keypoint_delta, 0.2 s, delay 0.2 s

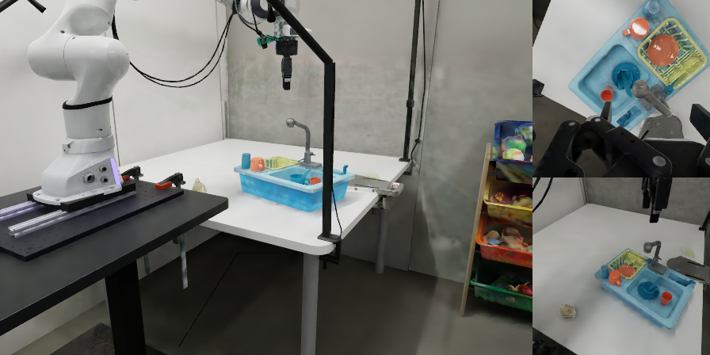R 70 73 1370, 0 100 0, 0 0 100, 88. Camera 468, 0 28 96, 100 0 0

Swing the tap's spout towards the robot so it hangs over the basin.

R501501500499500504498500495
